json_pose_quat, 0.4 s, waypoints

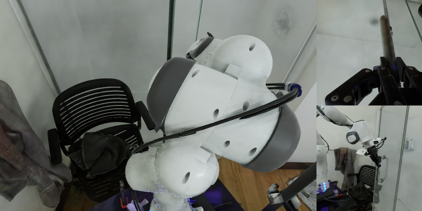R 296 -397 409, 49 -17 -85, 33 94 1, 20. Camera -219 171 1043, 59 -34 -73, -50 -87 0
{"arm": {"position": [0.296, -0.397, 0.409], "rotation": [0.267, 0.164, 0.949, -0.042], "gripper": 0.020}}

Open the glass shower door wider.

{"arm": {"position": [0.214, -0.407, 0.409], "rotation": [0.268, 0.165, 0.948, -0.044], "gripper": 0.000}}
